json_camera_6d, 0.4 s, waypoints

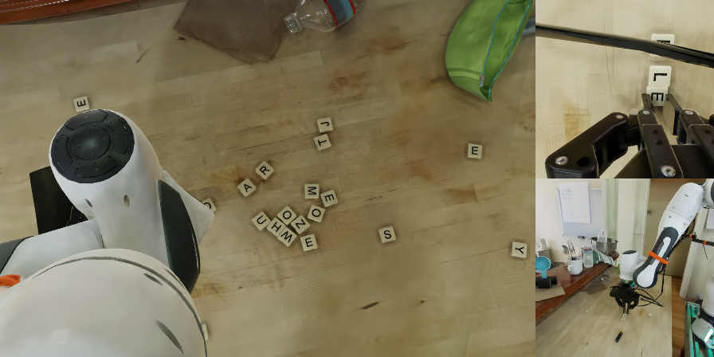R -145 73 895, 0 29 96, -24 -93 28, 17. Camera 893, 0 -28 -96
{"arm": {"position": [-0.145, 0.073, 0.895], "rotation": [-0.972, 0.225, -0.068, -0.235, -0.930, 0.282], "gripper": 0.017}}

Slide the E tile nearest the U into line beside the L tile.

{"arm": {"position": [-0.147, 0.073, 0.894], "rotation": [-0.972, 0.226, -0.063, -0.234, -0.931, 0.280], "gripper": 0.000}}
